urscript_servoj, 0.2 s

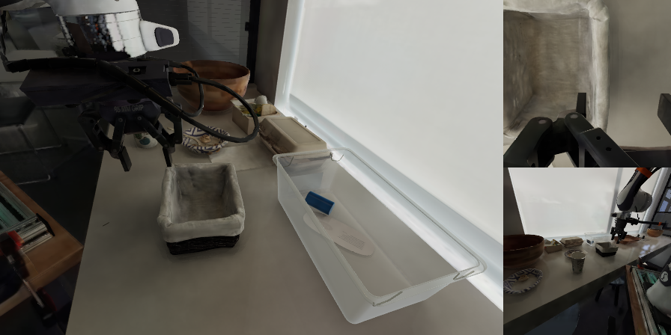R joints -6 -7 -56 -155 -8 157 -98, 223 -370 152, 8 -5 -100, -68 73 -9, 64. Camera 21 -691 396, 71 42 -57, 55 -83 8
servoj([-0.0986, -0.1213, -0.9778, -2.6982, -0.1426, 2.7325, -1.7114])
rq_move(69)

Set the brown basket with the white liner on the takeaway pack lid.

servoj([-0.0633, -0.0565, -1.0024, -2.6910, -0.0735, 2.7845, -1.7720])
rq_move(70)
